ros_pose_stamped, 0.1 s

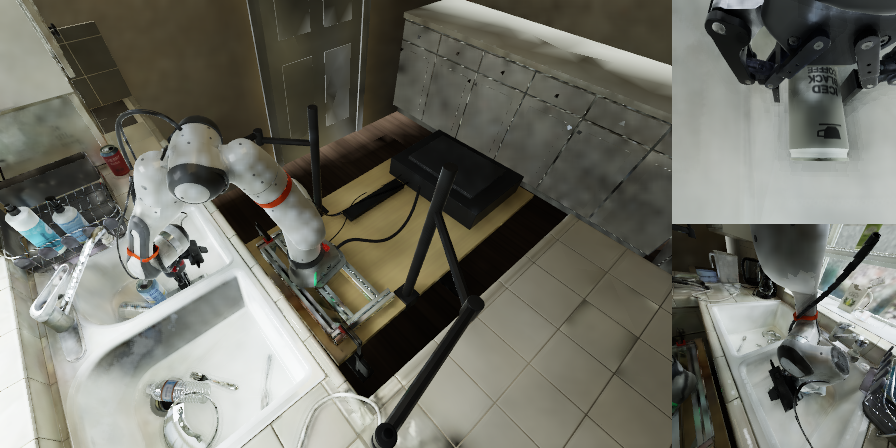R 366 -220 -175, -3 28 -96, -11 -96 -27, 74. Camera 321 574 918, -41 -50 -77, -77 63 0
pose: {position: {x: 0.3665, y: -0.2201, z: -0.1754}, orientation: {x: -0.989, y: 0.053, z: 0.022, w: 0.139}}
gripper: {position: 0.0741}

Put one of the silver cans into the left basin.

pose: {position: {x: 0.3686, y: -0.2209, z: -0.1800}, orientation: {x: -0.989, y: 0.052, z: 0.019, w: 0.138}}
gripper: {position: 0.0720}
